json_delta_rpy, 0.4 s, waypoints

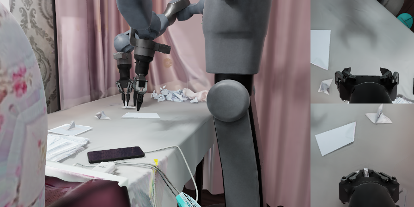R 514 -83 26, -12 16 -98, 98 20 -9, 12. L 316 180 80, 12 9 -99, -58 81 1, 90. Camera -148 1044 294, 40 -89 -20, -91 -41 0

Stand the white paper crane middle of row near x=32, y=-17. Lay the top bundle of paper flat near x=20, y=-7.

{"right": {"position": {"x": -0.6, "y": -1.3, "z": -2.1}, "rotation": {"roll": -0.3, "pitch": 0.0, "yaw": 0.1}, "grip": 0.09}, "left": {"position": {"x": -60.3, "y": 157.7, "z": -10.4}, "rotation": {"roll": 4.1, "pitch": -5.6, "yaw": 3.8}}}
